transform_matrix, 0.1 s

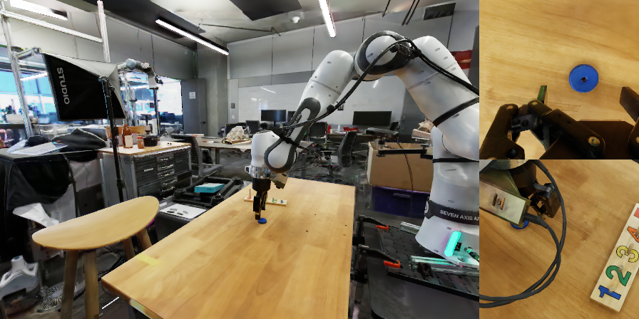R 583 67 31, 1 -1 -100, -21 98 -1, 82. Camera 246 804 433, 50 -84 -20, -86 -51 0
matrix: -0.978 -0.209 0.015 0.583 -0.209 0.978 -0.008 0.067 -0.013 -0.011 -1.000 0.031; gripper: 0.082

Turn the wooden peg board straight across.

matrix: -0.977 -0.211 -0.002 0.587 -0.211 0.977 -0.006 0.028 0.004 -0.006 -1.000 0.084; gripper: 0.083
